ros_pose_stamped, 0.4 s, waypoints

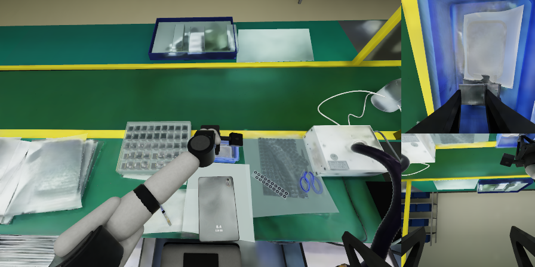R 279 -262 380, 79 -3 -61, 5 100 1, 89. L 572 -51 47, 20 -13 -97, -98 5 -20, 25. Camera 298 -26 652, 47 3 -88, 1 -100 -3
right_pose: {position: {x: 0.2792, y: -0.2624, z: 0.3802}, orientation: {x: 0.024, y: 0.897, z: -0.004, w: 0.441}}
right_gripper: {position: 0.0893}
left_pose: {position: {x: 0.5721, y: -0.0508, z: 0.0468}, orientation: {x: -0.680, y: 0.723, z: -0.117, w: 0.026}}
left_gripper: {position: 0.0246}

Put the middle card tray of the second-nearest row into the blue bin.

left_pose: {position: {x: 0.5722, y: -0.0534, z: 0.0392}, orientation: {x: -0.680, y: 0.723, z: -0.120, w: 0.029}}
left_gripper: {position: 0.0396}
